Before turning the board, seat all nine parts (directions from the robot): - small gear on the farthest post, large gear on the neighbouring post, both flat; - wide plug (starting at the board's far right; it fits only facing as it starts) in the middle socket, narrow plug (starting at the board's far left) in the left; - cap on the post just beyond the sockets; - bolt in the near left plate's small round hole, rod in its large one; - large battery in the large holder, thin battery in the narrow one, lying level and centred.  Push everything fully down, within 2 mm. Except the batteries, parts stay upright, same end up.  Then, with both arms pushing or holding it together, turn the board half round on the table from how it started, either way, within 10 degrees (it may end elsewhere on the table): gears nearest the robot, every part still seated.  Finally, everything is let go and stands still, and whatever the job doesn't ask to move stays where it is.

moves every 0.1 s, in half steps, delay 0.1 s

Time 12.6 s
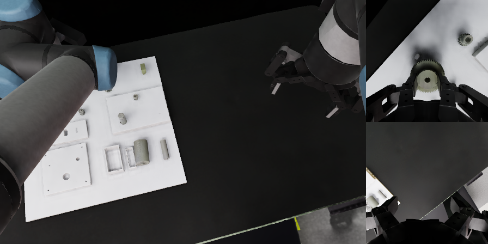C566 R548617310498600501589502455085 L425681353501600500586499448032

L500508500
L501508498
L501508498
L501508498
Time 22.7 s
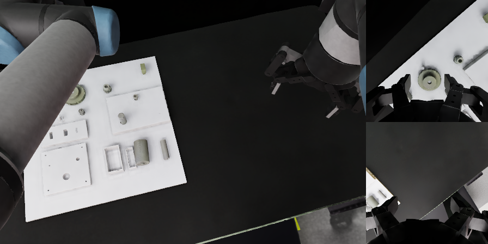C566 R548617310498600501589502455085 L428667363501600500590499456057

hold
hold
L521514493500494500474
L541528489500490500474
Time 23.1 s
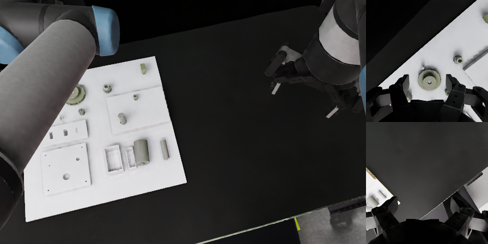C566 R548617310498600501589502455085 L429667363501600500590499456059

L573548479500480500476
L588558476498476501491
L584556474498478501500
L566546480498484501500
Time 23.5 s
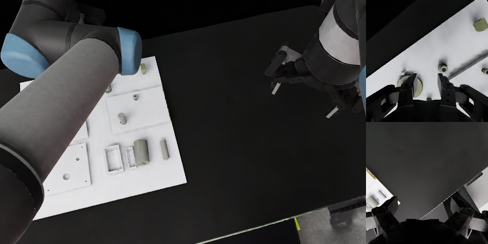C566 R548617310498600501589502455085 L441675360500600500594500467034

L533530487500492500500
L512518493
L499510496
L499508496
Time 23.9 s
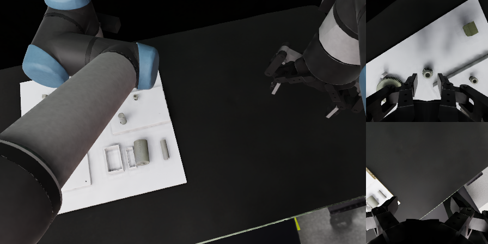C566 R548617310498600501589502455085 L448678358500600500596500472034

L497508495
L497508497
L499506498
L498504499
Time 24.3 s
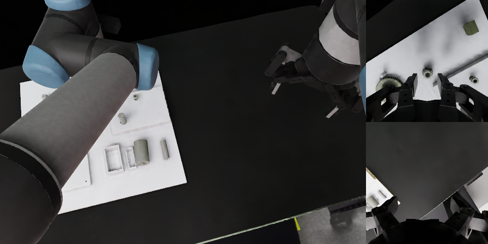C566 R548617310498600501589502455085 L448679358500600500596500472034

hold
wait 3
L500514500
L500528500
L501532498
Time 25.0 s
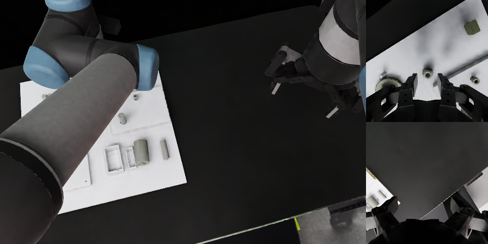C566 R548617310498600501589502455085 L448680358500600500596500472034

L501526498
L501516498
L500512500
L501506498
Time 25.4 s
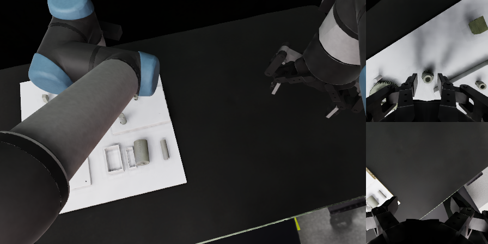C566 R548617310498600501589502455085 L448684358500600500596500472034

L501502498
L501500498500498500466
L500500500500498500466
L500500500500500500467
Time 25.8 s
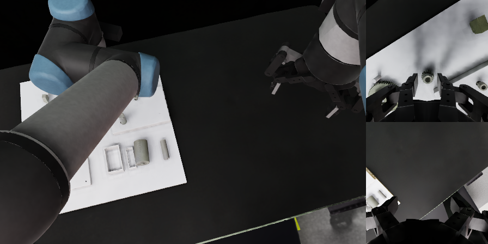C566 R548617310498600501589502455085 L447685357500600500596500472025

L500498500500500500483
L500498500500500500486
L500500500500500500486
L500498500500500500486
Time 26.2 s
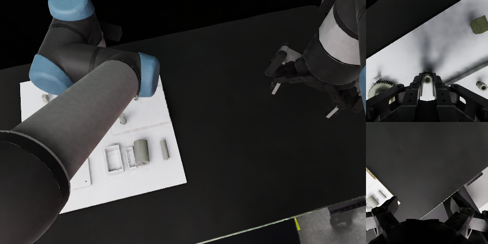C566 R548617310498600501589502455085 L447685357500600500596500472014

hold
hold
hold
hold
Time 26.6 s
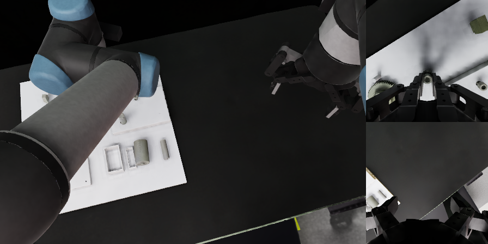C566 R548617310498600501589502455085 L447685357500600500596500472014

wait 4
L500492500
L500484500
L499464502
L497450503
L461452514500508500490
L425466522500516500490
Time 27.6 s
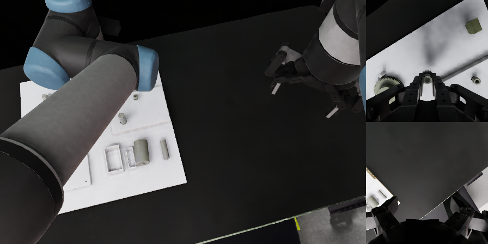C566 R548617310498600501589502455085 L447679357500600499596500472014

L396486530500522500490
L394500528500520500490
L419516520500516500490
L444526513500512500490
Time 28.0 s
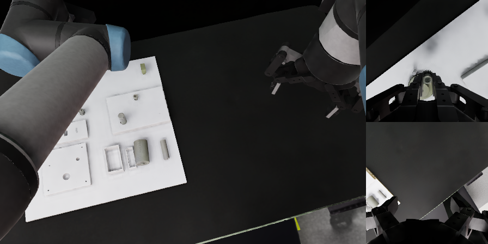C566 R548617310498600501589502455085 L430676362500600500592500461014

L477526506
L488520505
L498512501
L498510501
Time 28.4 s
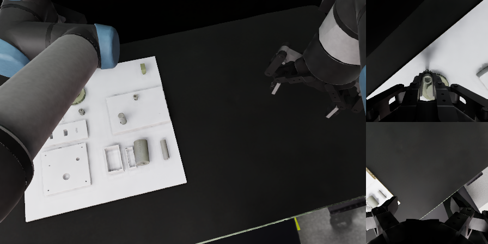C566 R548617310498600501589502455085 L426679363500600500590500457014

L499506502
L500506500
L498506499
L498506499
L500504500
hold
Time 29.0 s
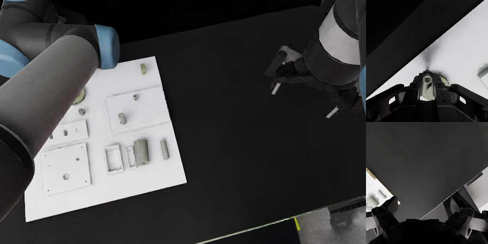C566 R548617310498600501589502455085 L425680363500600500590500457014

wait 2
L500502500
L500504500
L499506502
L500506500
L500506500
hold
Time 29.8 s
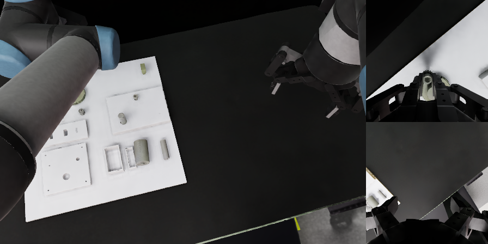C566 R548617310498600501589502455085 L425681363500600499590500457014

L500506500
L500506500
L501506498
L501508498
L501508498
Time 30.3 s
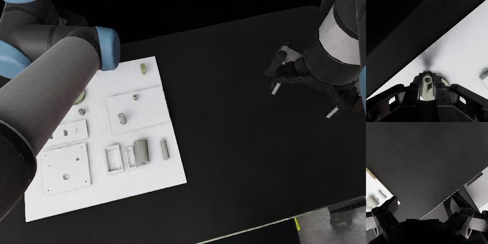C566 R548617310498600501589502455085 L425681363500600500590500457014

L500508500
L500506500
L500508500
L500506500
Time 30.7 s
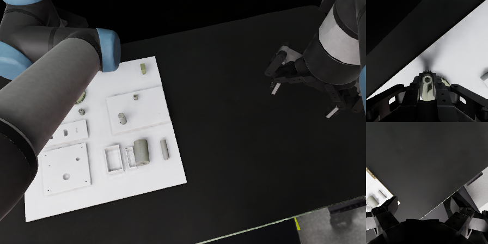C566 R548617310498600501589502455085 L425682363500600499590499457014

L500506500
L500504500
hold
hold
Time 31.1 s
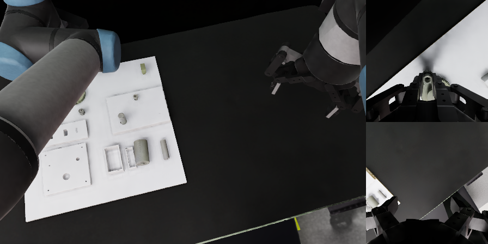C566 R548617310498600501589502455085 L425683363500600499590499457014

hold
L500504500
L500506500
L500506500
L500504500
L500504500
L500506500
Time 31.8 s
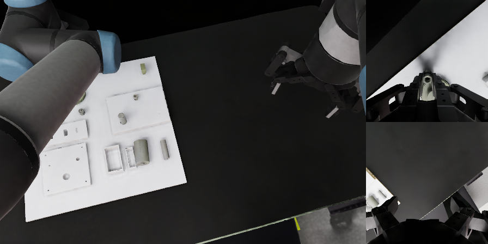C566 R548617310498600501589502455085 L425684363500600499590499457014

L500506500
L500506500
L500506500
L500504500
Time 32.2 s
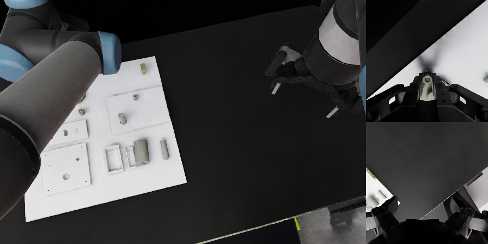C566 R548617310498600501589502455085 L425685363500600499590499457014

hold
hold
hold
L500500500500500500514
L500500500500500500510
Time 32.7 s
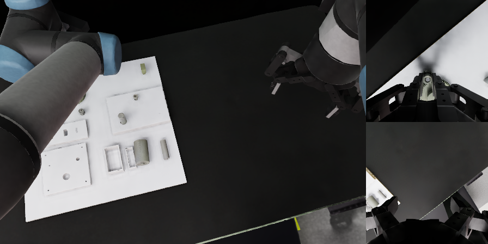C566 R548617310498600501589502455085 L425685363500600499590500457014

L501500498500500500510
hold
hold
hold
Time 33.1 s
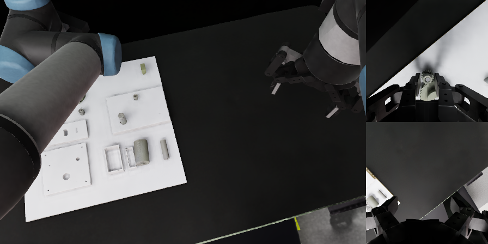C566 R548617310498600501589502455085 L425685363500600499590500457024

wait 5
L500488500
L500478500
L510460503500496500507
L519448507502492501507
L566458517502472501506
L607476525502456501500
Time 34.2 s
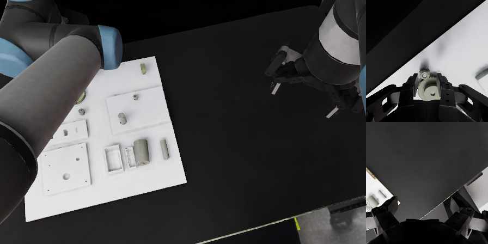C566 R548617310498600501589502455085 L428679363500600499592500461031

L645494531501440498500
L649500533501440498500
L647504532500440500500
L641504530500444500500
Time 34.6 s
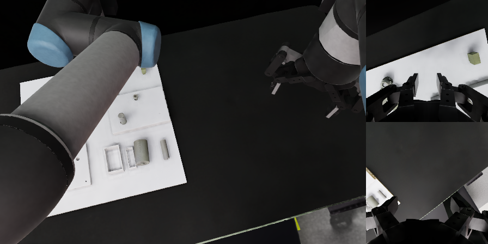C566 R548617310498600501589502455085 L452677368501600500600499494031

L609504525500454500500
L582504519500466500500
L540504512500484500500
L519504506500494500500
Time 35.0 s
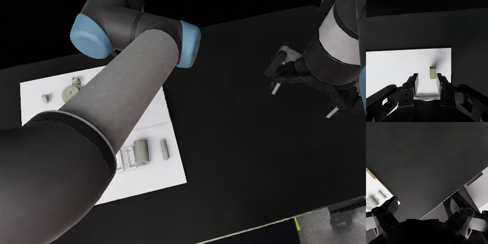C566 R548617310498600501589502455085 L470677372501600500598499521031

L501506502
L499506502
L499506502
L499504502
hold
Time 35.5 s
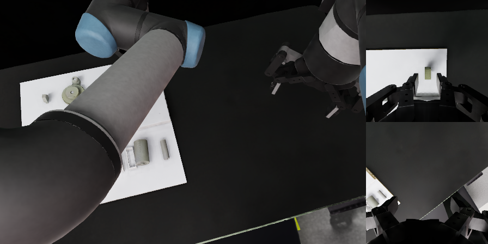C566 R548617310498600501589502455085 L472677372501600500598499522031

hold
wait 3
L500516500
L500532500
L501538498498498499500
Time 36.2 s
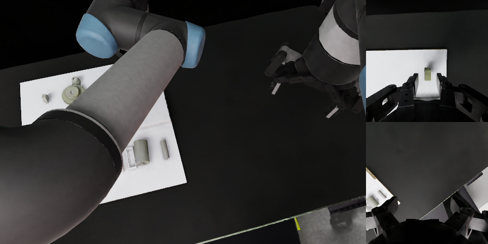C566 R548617310498600501589502455085 L472679373501600500598499522031

L501532498
L499522498
L499514498
L497506497
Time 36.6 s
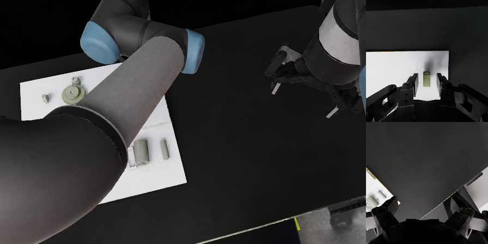C566 R548617310498600501589502455085 L472684373501600500597499523031

L497504495
L499502498499500502469
L499502498499500502469
L499502498500500500470
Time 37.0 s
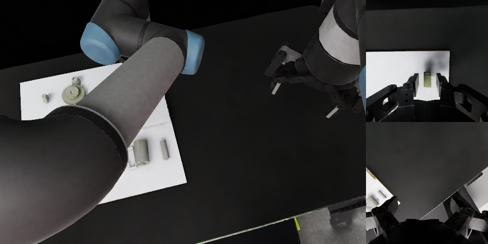C566 R548617310498600501589502455085 L472684373501600500597500523022

L501502498500500500486
L501502498500500500489
L499502498499500502489
L501502498500500500489
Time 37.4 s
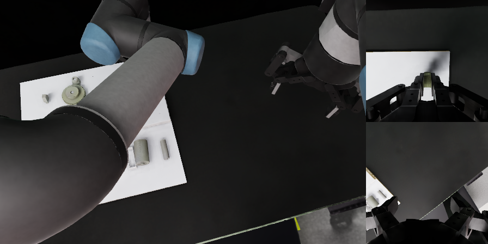C566 R548617310498600501589502455085 L472684373501600500597499523012

hold
hold
L499502496
L499502496
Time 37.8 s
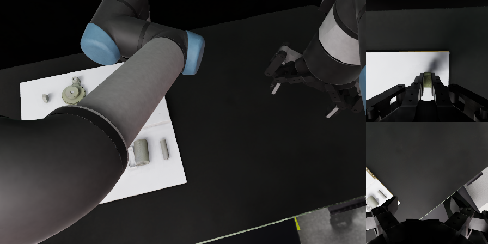C566 R548617310498600501589502455085 L472684373501600500597499523012

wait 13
L499494498
L499486498
L497462495
L497442497
L465442469499500496490
L434456441496498491490
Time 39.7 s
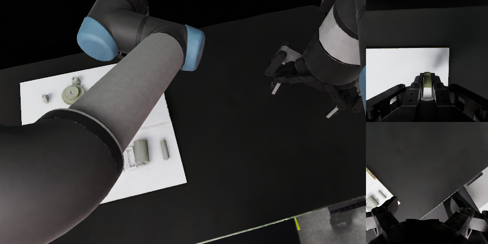C566 R548617310498600501589502455085 L471679371500600499597500523012

L403474412495498488490
L396482405495498488490
L391492400496498486490
L391492400496498486490
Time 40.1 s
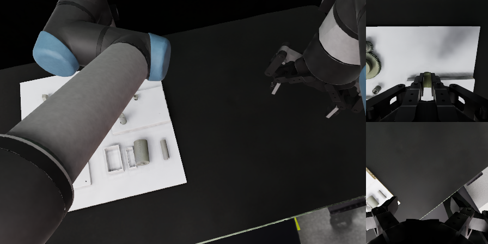C566 R548617310498600501589502455085 L455676356507600495597494524012

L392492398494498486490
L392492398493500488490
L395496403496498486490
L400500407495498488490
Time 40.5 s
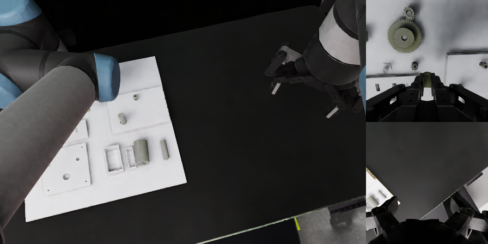C566 R548617310498600501589502455085 L436676337516598490596487525011

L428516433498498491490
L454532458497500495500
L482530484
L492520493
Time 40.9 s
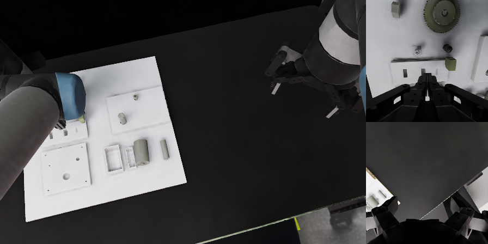C566 R548617310498600501589502455085 L424680326521597488595483526001

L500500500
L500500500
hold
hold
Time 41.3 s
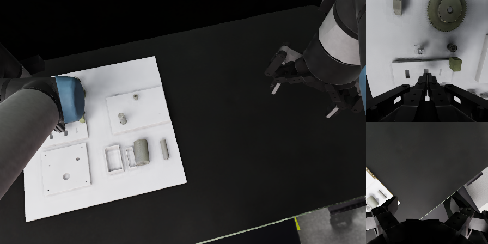C566 R548617310498600501589502455085 L423681326521597488595483526001

hold
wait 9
L501480502500500500530
L505460504500500500530
L533462524508500515529
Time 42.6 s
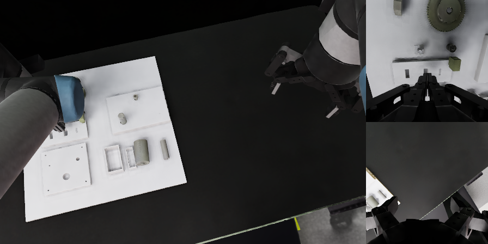C566 R548617310498600501589502455085 L423679326521597488595483526009

L559478542518502532515
L565494548521502537500
L552498538516502530500
L528502518509502513500
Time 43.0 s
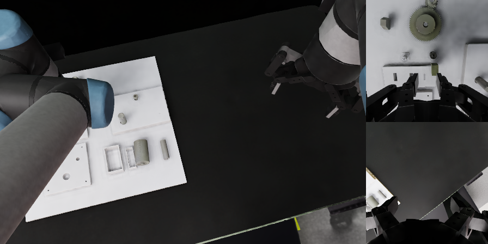C566 R548617310498600501589502455085 L432675332504600497597496525031

L514502508503502505500
hold
hold
hold
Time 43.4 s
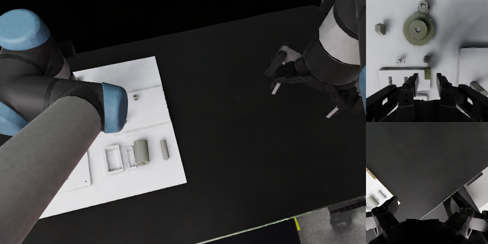C566 R548617310498600501589502455085 L434675334501600500597499524031

hold
L500518500498498499500
L500534500494498500500
L500540500494498500500
L500532500494498500500
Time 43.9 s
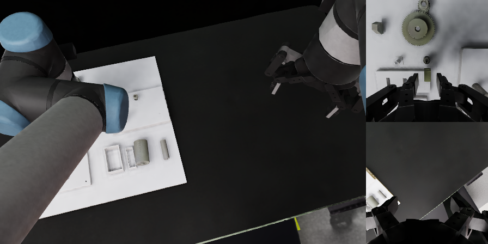C566 R548617310498600501589502455085 L434679334501600498597500525031

L500522500
L500516500
L500508500
hold
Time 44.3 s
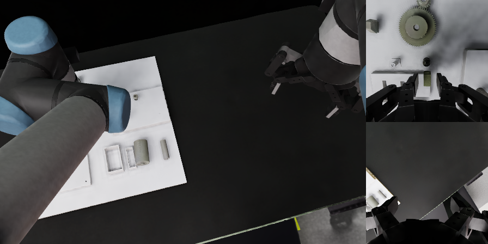C566 R548617310498600501589502455085 L434682334501600496597500525031

L501502498498500499469
L499502498498500499469
L500502500500500500470
L499502502500500500486
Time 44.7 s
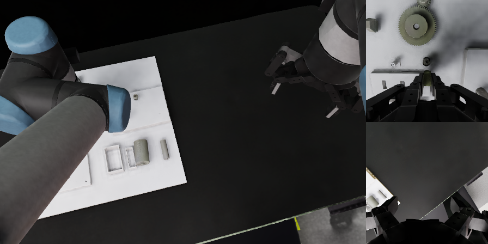C566 R548617310498600501589502455085 L434682334501600496597500525013

L500502500500500500489
L501502498500500500489
L501502498500500500489
L499500498
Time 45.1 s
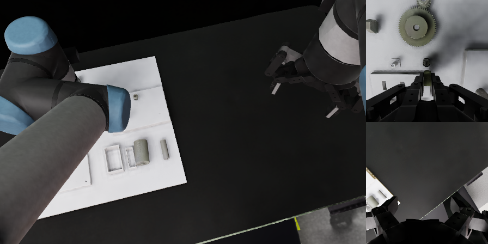C566 R548617310498600501589502455085 L434682334501600496597500526012

L499502498
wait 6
L501492498
L501484498
L490476491498500493490
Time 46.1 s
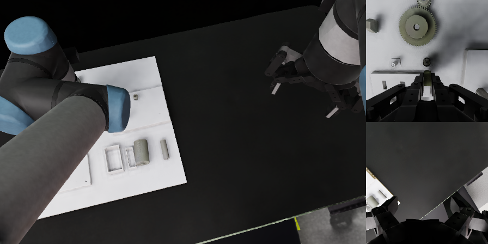C566 R548617310498600501589502455085 L434682334501600496597500525012

L479470486497500489490
L456478471494500477490
L443486461493500473490
L448500464493500473490
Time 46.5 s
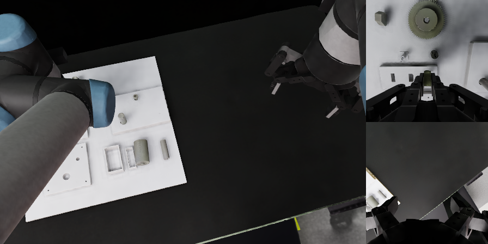C566 R548617310498600501589502455085 L429679329510599492596493526012

L464508475495500480490
L484510491496500491490
L492508498
L501502504
